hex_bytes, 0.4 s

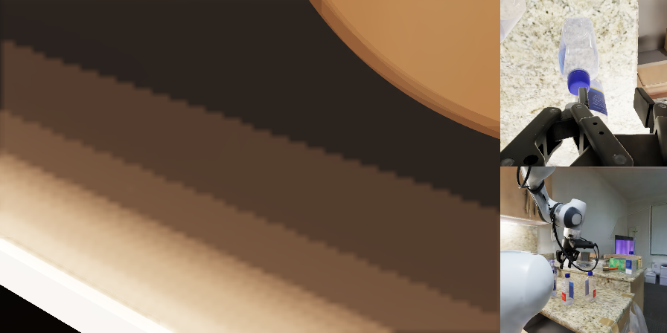R -42 511 797, -21 94 -26, 74 -2 -67, 50. Camera 741, 0 63 78, 100 0 0

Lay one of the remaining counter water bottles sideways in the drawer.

8AD7748EB80045880051A
